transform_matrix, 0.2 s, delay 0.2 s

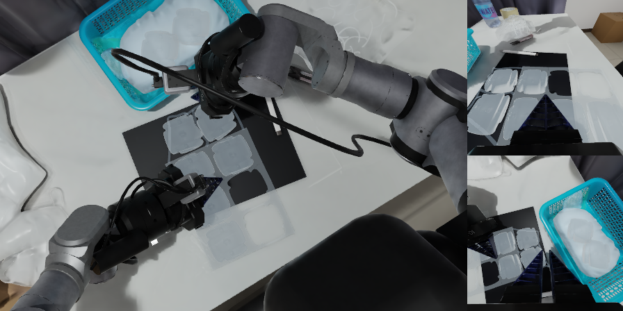R 438 -41 94, 22 45 -86, 91 -42 1, 15. L 284 10 12, -8 -85 -52, -100 9 0, 0. Camera 213 23 1243, 8 -5 -100, -55 -83 0
right matrix: 0.363 0.906 0.220 0.438 0.783 -0.424 0.455 -0.041 0.505 0.007 -0.863 0.094; gripper: 0.015
left matrix: -0.043 -0.996 -0.076 0.284 -0.523 0.088 -0.848 0.010 0.851 0.004 -0.525 0.012; gripper: 0.000

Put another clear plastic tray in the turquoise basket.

right matrix: 0.160 0.983 0.094 0.338 0.848 -0.186 0.496 -0.051 0.505 0.001 -0.863 0.049
left matrix: -0.044 -0.996 -0.077 0.284 -0.523 0.089 -0.848 0.010 0.851 0.003 -0.524 0.013
